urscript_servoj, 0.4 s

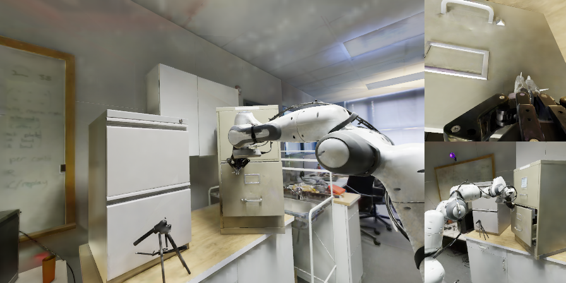R joints -6 17 -4 -72 -9 117 20, 741 -161 552, 43 -23 -88, 46 89 0, 0. Camera 38 527 682, 80 -60 5, -59 -80 -4
servoj([-0.1020, 0.3050, -0.0778, -1.2594, -0.1569, 2.0363, 0.3406])
rq_move(255)

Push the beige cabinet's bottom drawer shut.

servoj([-0.1485, 0.5238, -0.0810, -0.9474, -0.1233, 1.9967, 0.2930])
